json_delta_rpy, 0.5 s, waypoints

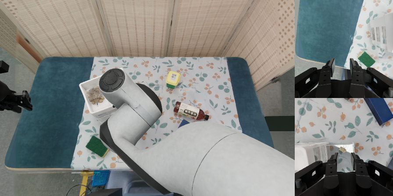R 398 16 223, 11 -12 -99, -94 -35 -6, 27. L 390 415 356, 0 0 -100, 17 -99 0, 32. Camera 151 -25 872, 43 -1 -90, -6 -100 -1

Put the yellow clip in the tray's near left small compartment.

{"right": {"position": {"x": 8.8, "y": 10.2, "z": -132.2}, "rotation": {"roll": 5.2, "pitch": 2.4, "yaw": -2.4}, "grip": 0.31}, "left": {"position": {"x": 0.0, "y": 0.1, "z": 0.1}}}
